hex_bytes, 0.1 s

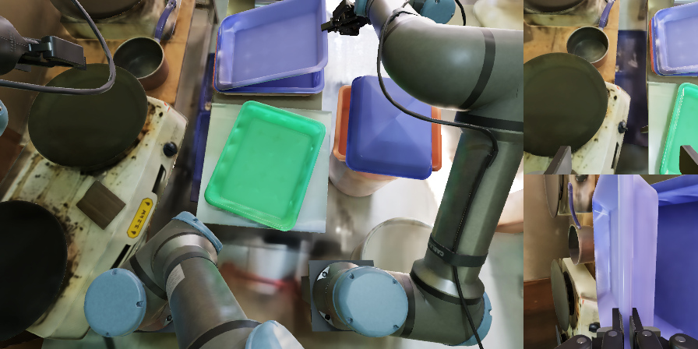R 171 746 701, -88 47 -3, 47 88 -1, 8. L -341 416 327, 2 90 44, 100 -2 -1, 88. Camera 945, -2 95 31, 100 2 0

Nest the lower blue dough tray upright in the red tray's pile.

80783780982A7FE7FEFF0800800800800800800000
